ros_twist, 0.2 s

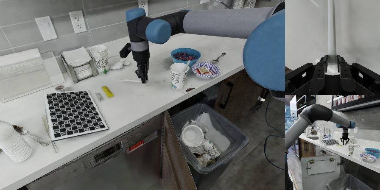R 748 176 75, -5 -6 -100, 65 -76 2, 20. Camera 179 514 524, 67 -38 -64, -52 -85 -5

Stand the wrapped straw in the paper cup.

twist: {linear: {x: -0.079, y: -0.130, z: 0.104}, angular: {x: -0.64, y: 0.41, z: 0.16}}
gripper: {position: 0.020}
